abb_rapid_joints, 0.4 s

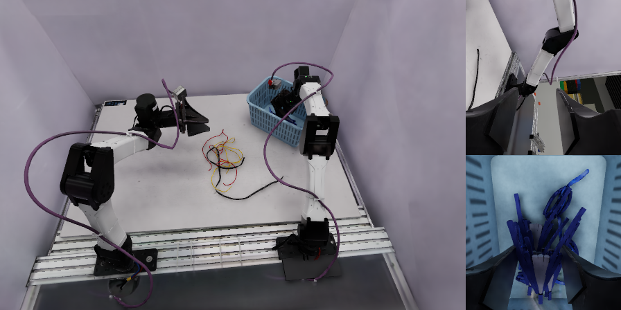R joints -7 145 138 -61 -28 -49, 558 -318 73, 39 42 -82, 74 -68 1, 51. L joints -17 108 71 37 68 -79, 365 8 261, 7 -100 -1, -19 -2 98, 49. Camera -186 -46 864, 57 -4 -82, -8 -100 -1
T_ROB_R: MoveAbsJ [-6.8,144.9,138.1,-60.8,-27.7,-48.6], vmax, fine, tool0;
T_ROB_R: g_MoveTo 51.3;
T_ROB_L: MoveAbsJ [-17.4,107.9,70.7,36.8,68.0,-79.0], vmax, fine, tool0;
T_ROB_L: g_MoveTo 49.3;

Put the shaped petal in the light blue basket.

T_ROB_R: MoveAbsJ [-5.6,146.9,139.1,-61.9,-25.8,-48.2], vmax, fine, tool0;
T_ROB_R: g_MoveTo 45.0;
T_ROB_L: MoveAbsJ [-17.4,108.2,70.8,36.5,68.0,-79.0], vmax, fine, tool0;
T_ROB_L: g_MoveTo 50.3;
